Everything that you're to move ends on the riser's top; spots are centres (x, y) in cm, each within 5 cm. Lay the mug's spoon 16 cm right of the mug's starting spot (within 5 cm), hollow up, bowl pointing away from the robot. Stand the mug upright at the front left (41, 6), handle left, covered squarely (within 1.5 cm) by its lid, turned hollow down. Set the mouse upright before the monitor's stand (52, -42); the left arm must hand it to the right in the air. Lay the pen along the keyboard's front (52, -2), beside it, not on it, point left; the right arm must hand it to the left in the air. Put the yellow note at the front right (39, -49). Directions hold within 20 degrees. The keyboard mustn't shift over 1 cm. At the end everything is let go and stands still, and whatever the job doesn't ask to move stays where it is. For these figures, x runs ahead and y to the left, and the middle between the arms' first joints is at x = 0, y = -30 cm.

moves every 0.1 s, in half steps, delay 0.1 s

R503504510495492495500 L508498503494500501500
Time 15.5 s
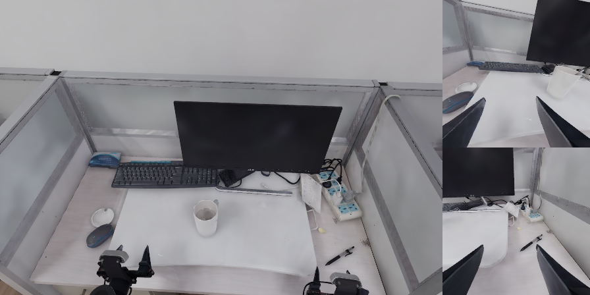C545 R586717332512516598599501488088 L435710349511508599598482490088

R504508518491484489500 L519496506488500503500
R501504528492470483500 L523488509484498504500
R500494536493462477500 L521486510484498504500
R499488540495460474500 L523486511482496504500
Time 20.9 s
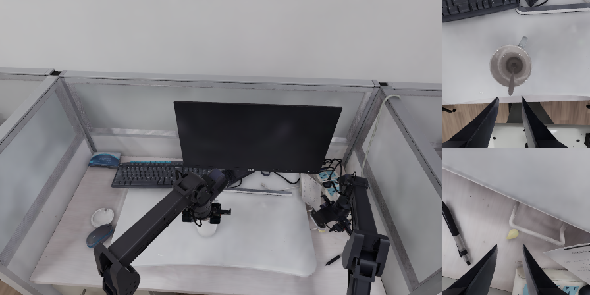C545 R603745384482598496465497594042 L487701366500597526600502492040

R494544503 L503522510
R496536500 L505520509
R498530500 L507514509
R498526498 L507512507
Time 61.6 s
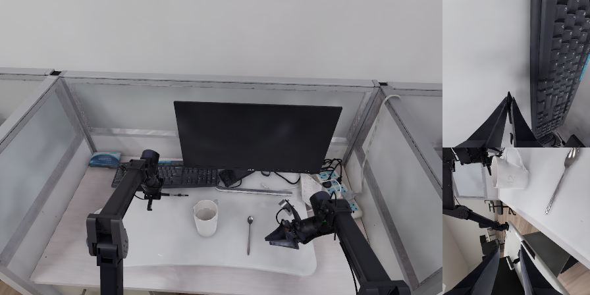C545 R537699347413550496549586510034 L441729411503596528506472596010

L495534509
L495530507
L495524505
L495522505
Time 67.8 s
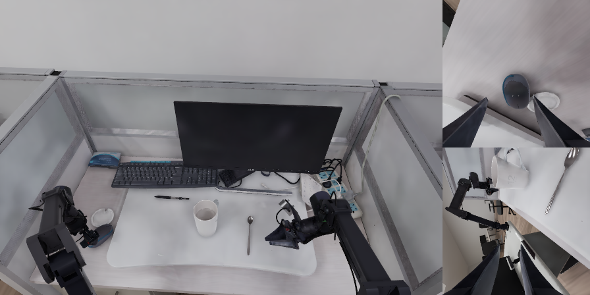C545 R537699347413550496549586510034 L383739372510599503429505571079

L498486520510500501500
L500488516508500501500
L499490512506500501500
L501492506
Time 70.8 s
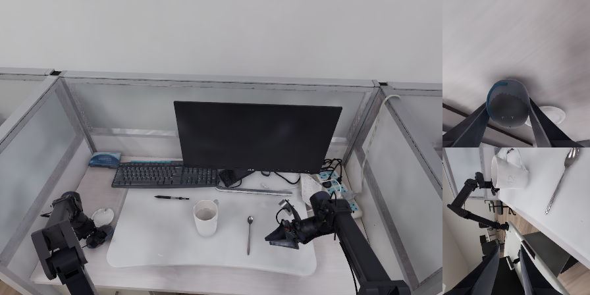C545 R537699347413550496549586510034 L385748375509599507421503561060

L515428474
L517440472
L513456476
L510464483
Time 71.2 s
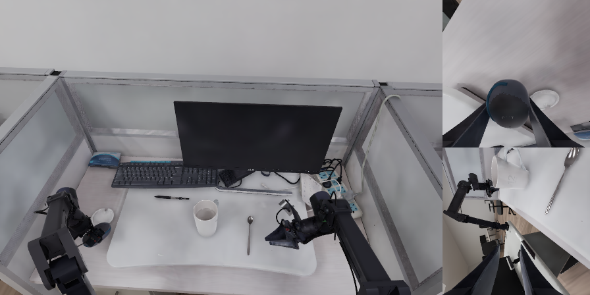C545 R537699347413550496549586510034 L388737370508599508421502561060

L505478491
L504486496
L500490500
L500490500
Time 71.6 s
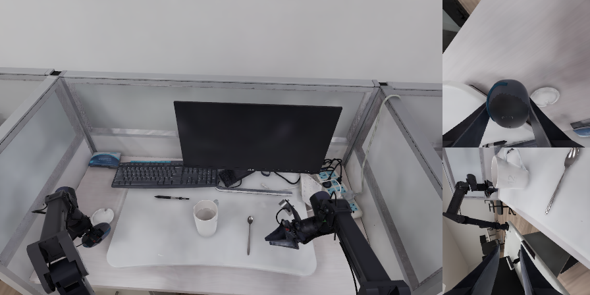C545 R537699347413550496549586510034 L388735369509599508421502561060

L500490500
L500490500
L500490502
L500494502
L500496502
hold
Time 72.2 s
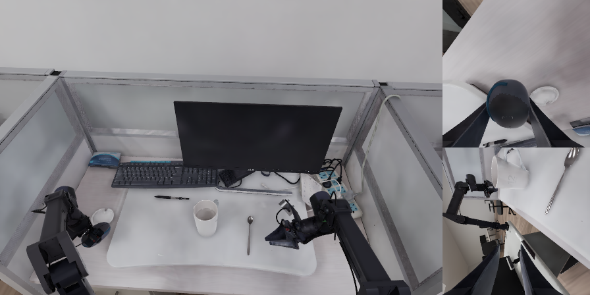C545 R537699347413550496549586510034 L388734369508599508421502561060

hold
R484502500510500497500 L510488499502510500490
R468504498519498494500 L520476496504520500490
R451506498531496488500 L534466494506534499490
R448510500536496484500 L541462493508542499490
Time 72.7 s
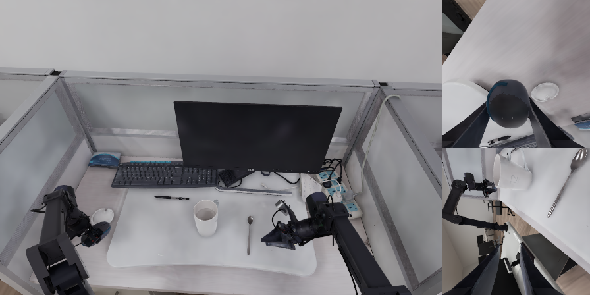C545 R532700346415552499551584520034 L391730368509599510427500568060

R444512505538498481500 L547462490508546501490
R444512507540500481500 L551466488506548501490
R442512507540500483508 L555474485506548499490
R443510509542500483508 L559478487506546499490
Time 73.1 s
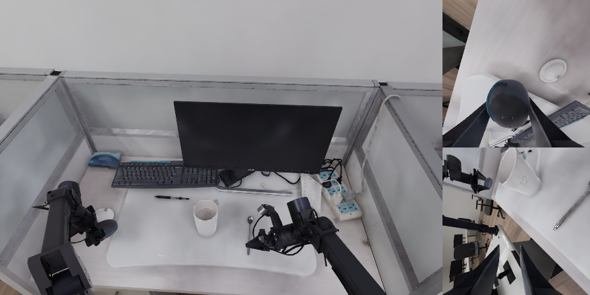C545 R520702344420560508557571540037 L400722367511599513449495586060

R443508509543500485511 L565484486506546499490
R443506509543500485508 L569486488506546499490
R443506511543500485515 L573496485506546499490
R443504511545500485511 L575502485508544501490
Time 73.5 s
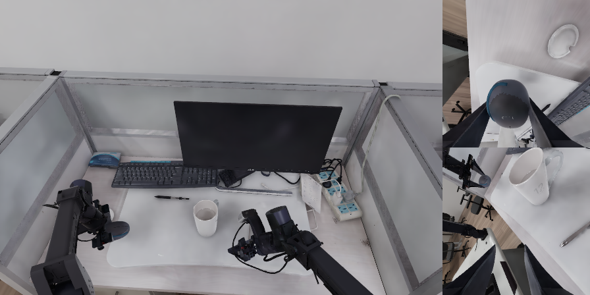C545 R508705343426564520561553558053 L412719364514598513475491596060

R443502511545500485516 L575506487508542501490
R443502511545500485511 L574506493508540501490
R443506513545500485513 L574506493508540499490
R443506513545500485508 L575504491508542499490
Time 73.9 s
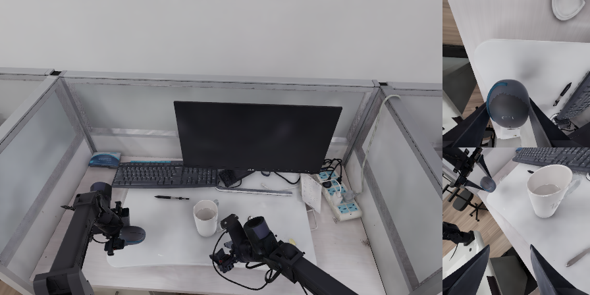C545 R496706342431565533563530572071 L427719361517598513501486599060

R443504511545500487509 L575500489510544501490
R441502511545500487505 L573498489510544501490
R441500511545500487505 L569496490508544501490
R447498510543500489500 L564496492508542501490
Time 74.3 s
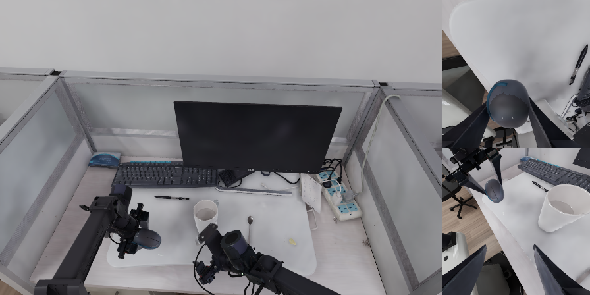C545 R485710341436562545560506579080 L441718359520597514528481594060

R463486514532502494500 L544498495506528499490
R470484516528502497500 L534498496504524500490
R471486513526502497500 L532498498504522500490
R471490509524502497500 L534496496504522500490
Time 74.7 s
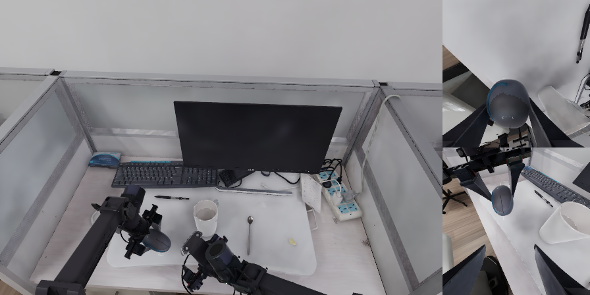C545 R478711341437558552558489581081 L449717357523597513543478587060

R477486509520504498500 L528496499504520500490
R483484510518504500500 L520498500504516502490
R485484510516504500500 L516498500502512500490
R485486510514504500500 L516498500502512500490
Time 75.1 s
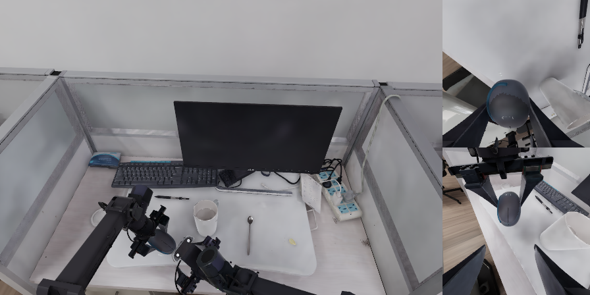C545 R474711341438555556556481581081 L453716356524596512552477582060

R485488510514504500500 L518498500502512500490
R485488510516504502500 L518500500502512500490
R487486510514504502500 L516500500502510500490
R493484509510504503500 L510502501502508500490
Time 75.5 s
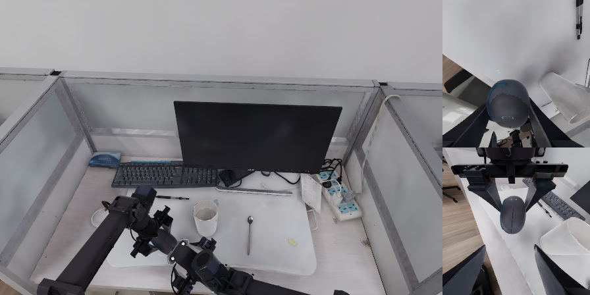C545 R471711341438553558555475580081 L455715356524596512556476579060

R497486508506506503500 L506502503
R499486510506506503500 L502502504
R499486510506506503500 L502502504
R499486508504506504500 L502502504
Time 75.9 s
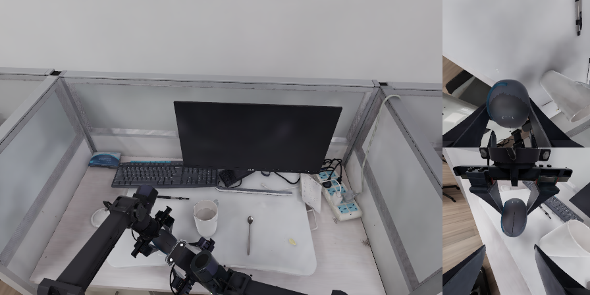C545 R471712341439553559554474580081 L456715356524596512558476578060

R499486508504506504500 L502502504
R499488506504504504500 L502502504
R500494504 L502502504
hold
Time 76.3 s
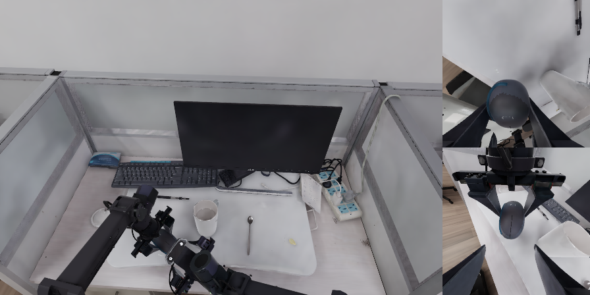C545 R471710342439550561557473578081 L456716356524596512558476578060

hold
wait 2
R489498507
R476494515500502500500
R469504524
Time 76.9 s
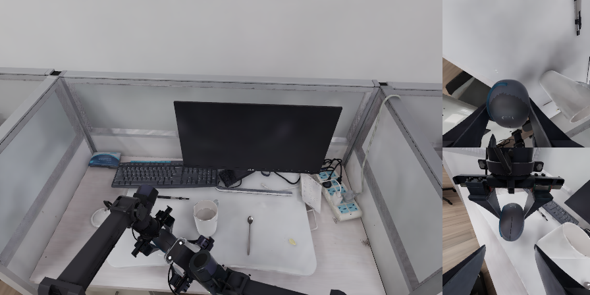C545 R468709343439550562557473578081 L456716356525596512558475577060

R473516525
R481520522
R484512520
R484504518
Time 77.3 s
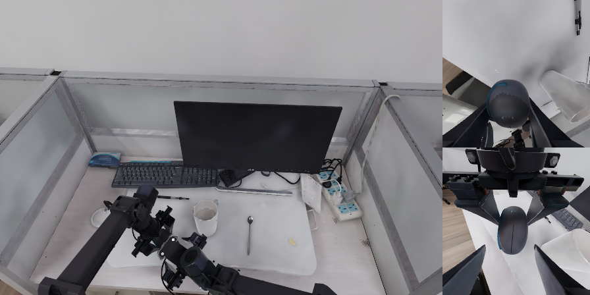C545 R464713347441551562558473577081 L456716356525596512558475577060

R484504516
R485504512
R489502509
R489500509
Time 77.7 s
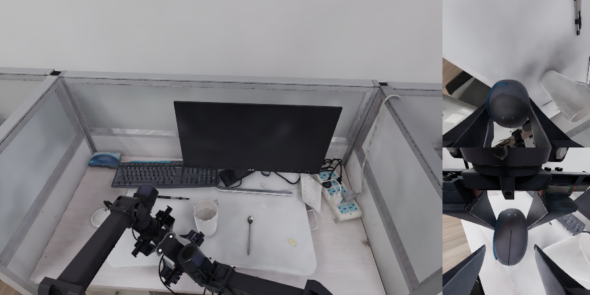C545 R462714349441551563558473577081 L456716356525596512558475577060

R489502511
R489504511
R491502509
R495498505500500502460
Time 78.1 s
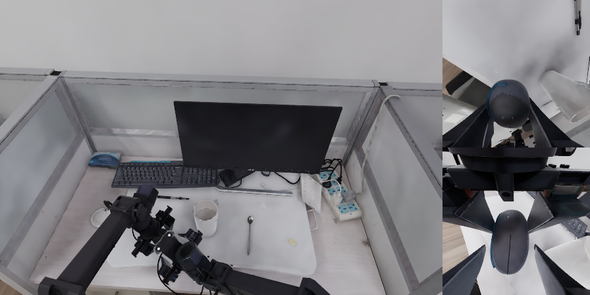C545 R461716351441551563558473577081 L456716356525596512558475577060

R496496502500498502460
R498496500502498502460
R496496500500498502460
R496496500500498502460
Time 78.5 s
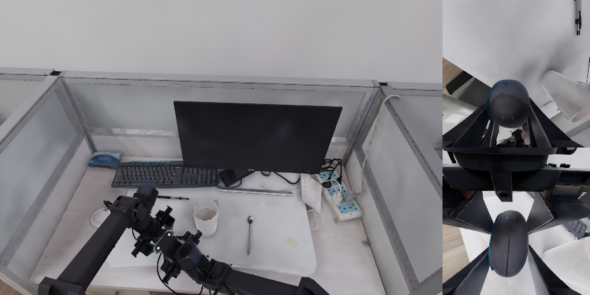C545 R461716351441550563558473577058 L456716356525596512558476577060

R498496500500498500460
R498496500
hold
hold
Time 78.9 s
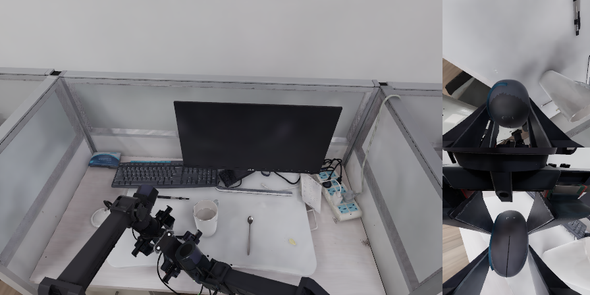C545 R461715352441550563558473576058 L456716356525596512558475577060

hold
L500500498500500500529
L500500498500500500529
L500500498500500500524
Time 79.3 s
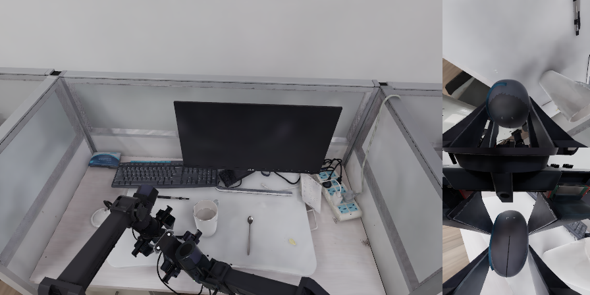C545 R460715351439551561557474578058 L456716356525596512558475577082

R502500504 L498500498500500502506
R502500504
R504500504
hold
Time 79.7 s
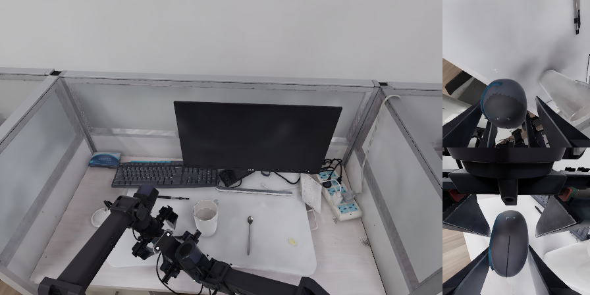C545 R460715351440551562557473578058 L457715356525596512558475577087

R515492488 L491476495
R525482475 L485450492
R544476467500502502490 L487446495508508499500
R558476465498504504490 L492458499516516498500
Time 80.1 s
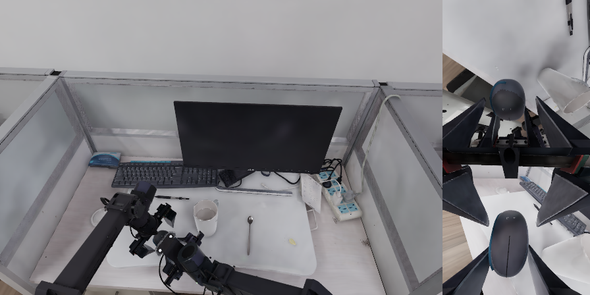C545 R464713348440551562557473577058 L455708356525596514559473576087

R568492480495508507490 L500482504522522499500
R572506494495508509490 L507496509528526499500
R575514501493508509490 L512508515530528496500
R573512503493508509490 L515512520530528496500
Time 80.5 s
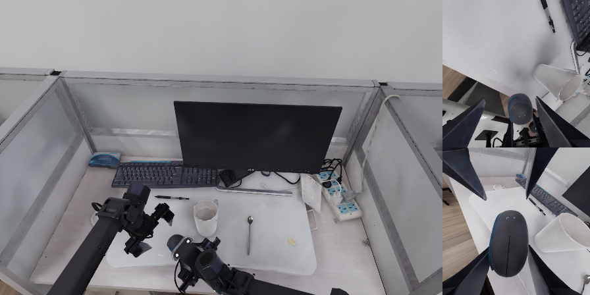C545 R479714345443552564562476575058 L455707356528593524569463562087

R571510504493508511490 L517512522532528496500
R569508506495506511490 L517510522532528496500
R569510508495504509490 L517508522534528496500
R570510512495504509490 L517508522534528496500
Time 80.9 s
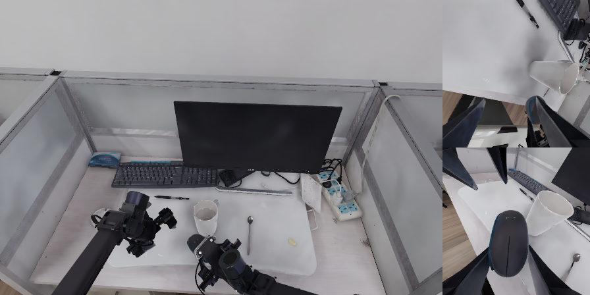C545 R493717347444552565567482572058 L458711358535587535577452541087

R568510514495504509490 L516506520534528496500
R566510514495502509490 L517504522534528496500
R565510521497502506490 L517502522534528498500
R563508525497502506490 L517502522534528498500
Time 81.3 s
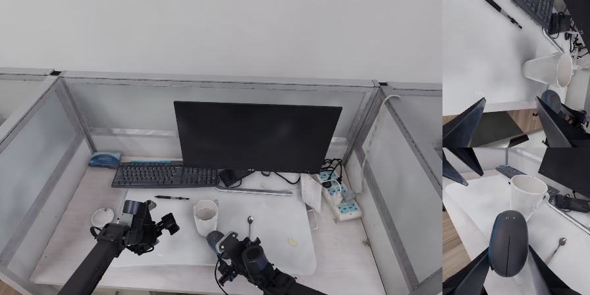C545 R508719351445552566571487569058 L460713360543579544582445518087

R560508531497502506490 L517500522534530496500
R558508533497500506490 L517500522536530496500
R555508538497498506490 L516498520536530496500
R551510540496498504490 L516496520536528496500
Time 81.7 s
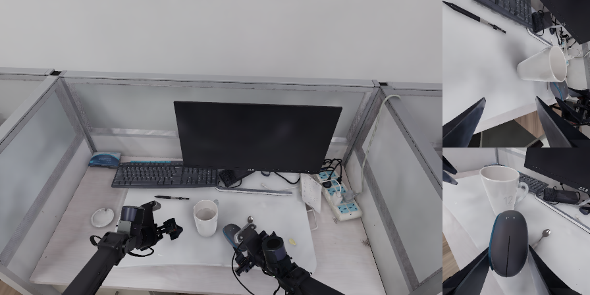C545 R521720359446551567574491566058 L462716363552569550582443494087

R547512543496498504490 L516494520536528496500
R544508547 L518494518536530496500
R542504551498498504490 L518496518536530496500
R542504551498498504490 L518498518534530496500
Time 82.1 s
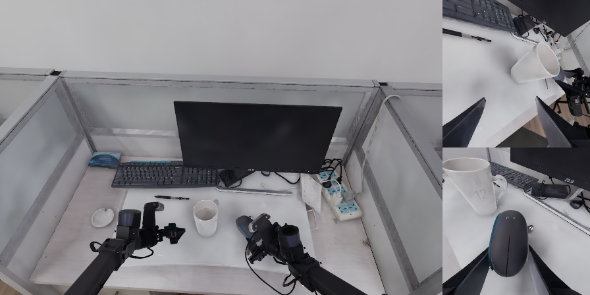C545 R531723369447552567576494565058 L465717365562558552577445469087

R540506552499498506490 L518496518534530498500
R540508552496498504490 L518496516536530498500
R538508552496498504490 L518498514536530496500
R538506552496498504490 L516498514536530496500
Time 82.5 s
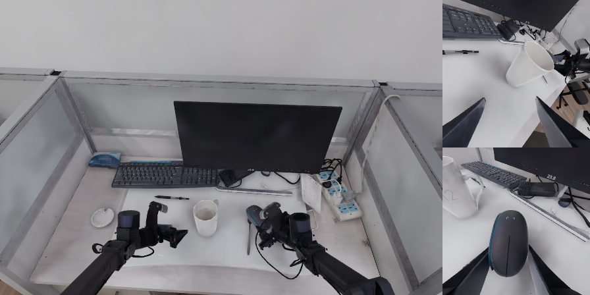C545 R540724381448551568578496563058 L467718368572548550569451447087

R540510550495498505490 L516498514536530496500
R540512550495498505490 L518498514536530496500
R538514550496496504490 L518500512536530496500
R533516544496496504490 L515498510534528496500
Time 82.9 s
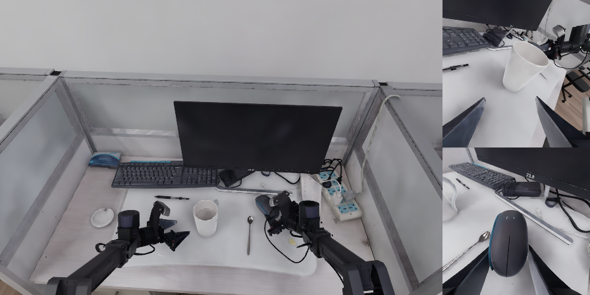C545 R550726392449552568579498561058 L470720370581537545558462428087

R519512526496496504490 L511496507526520497500
R507522509496496504490 L509494507524518497500
R498532502496494504490 L509494507524518497500
R498536502498494504490 L509496507522518497500
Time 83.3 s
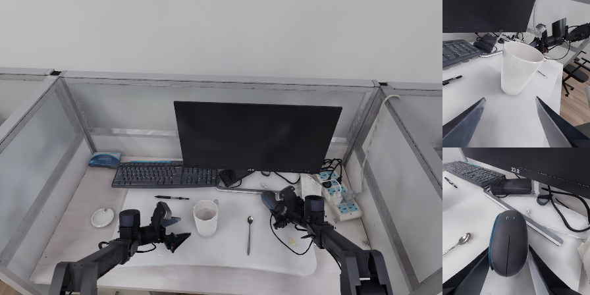C545 R553730397449553568580500561058 L471721371586531540549472417087

R498522500 L507494505518514498500
R496516498 L509496507520516498500
R493516495 L509498507524520495500
R493520493 L509498507524520495500
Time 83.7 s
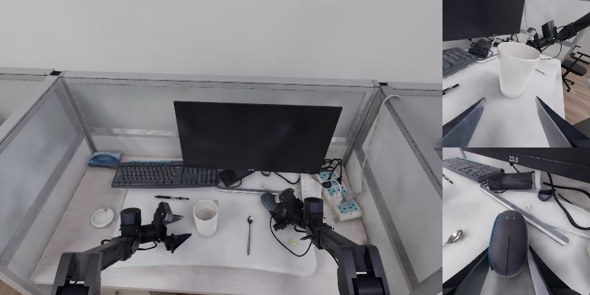C545 R554734398448552568580500561058 L472722373590526535541480411087

R493512493 L511496507526520497500
R493504493 L511498507528522497500
R493504493 L509498505522520497500
R493504493498496502521 L508498503520518496500
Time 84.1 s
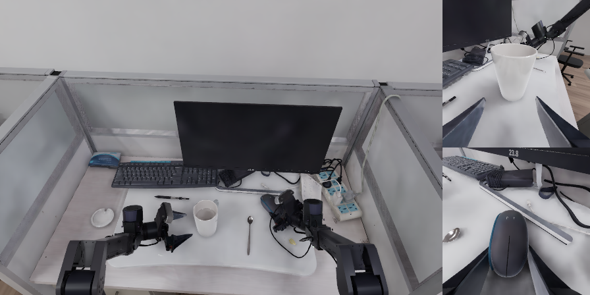C545 R554735398448552568579500561058 L474723374594521528530492405087

R493504493498496502521 L508498501518516496500
R493504493498496502517 L506498499514512496500
R495504493 L502494500508508497500
R497504494 L502494498504504498500
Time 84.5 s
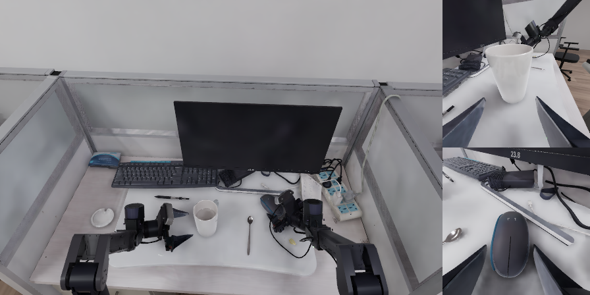C545 R553735397447552567579500562077 L475724375595519524525498403087

R500504496 L502496498
hold
hold
hold
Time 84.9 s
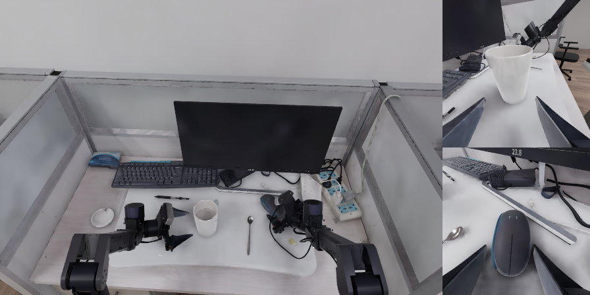C545 R553736397447552567578501562077 L475723375595518524524499403087

hold
hold
hold
R507472491 L515502504
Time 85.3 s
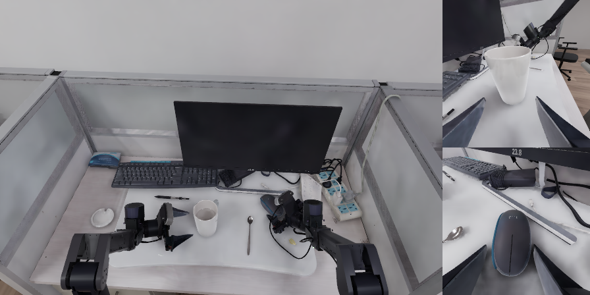C545 R553736397447552567578501562077 L475723375596518523524499403087

R514444482 L531504508
R512452486 L525504507
R516454482 L530504513
R523450473 L540506515
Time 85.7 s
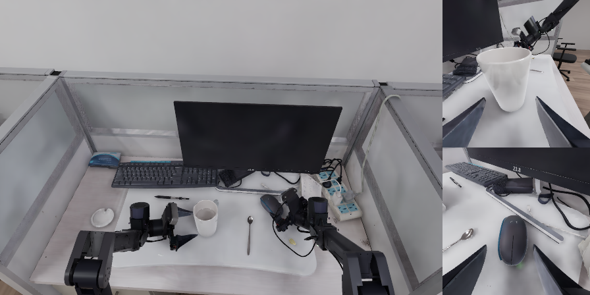C545 R555728394447552567578501562077 L480724376596517522523499403087

R519452476 L538504514
R521456475 L532500516
R521462471 L528500517
R517466474 L524502513
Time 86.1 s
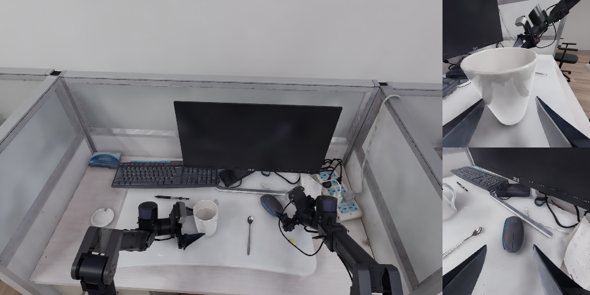C545 R560718389447552567578501562077 L487725377596518522522498403087

R516472478 L522500512
R514478480 L520500512
R510482485 L515500510
R505490493 L505498509502498502460
